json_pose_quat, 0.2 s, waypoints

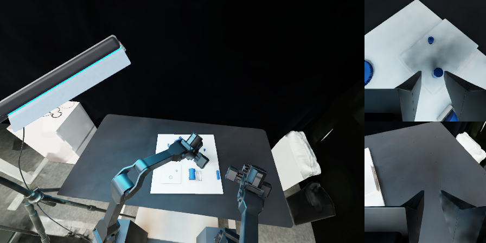R 279 -370 120, 68 -30 -67, -40 -91 0, 22. L 401 -124 78, 43 -37 -82, -64 -77 2, 32. Camera -44 -67 861, 66 4 -75, 7 -100 1
{"right": {"position": [0.279, -0.370, 0.120], "rotation": [0.082, 0.893, -0.189, 0.399], "gripper": 0.022}, "left": {"position": [0.401, -0.124, 0.078], "rotation": [0.109, 0.899, -0.322, 0.277], "gripper": 0.032}}

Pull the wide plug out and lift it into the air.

{"right": {"rotation": [0.082, 0.894, -0.187, 0.400]}, "left": {"position": [0.400, -0.101, 0.083], "rotation": [0.091, 0.921, -0.267, 0.268]}}
